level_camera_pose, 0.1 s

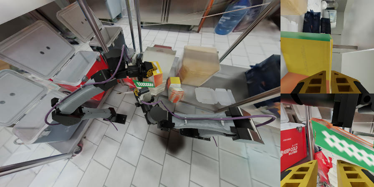R -40 378 229, -34 -10 93, 94 -2 34, 22. L 44 290 289, 98 11 18, 11 -99 4, 2. Camera 716, -8 88 47, 100 10 0
R490594307466490593594498534022 L511573322598511518511401504002

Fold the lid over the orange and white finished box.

R491593308471490595596499529016 L510570321598509518508400503001
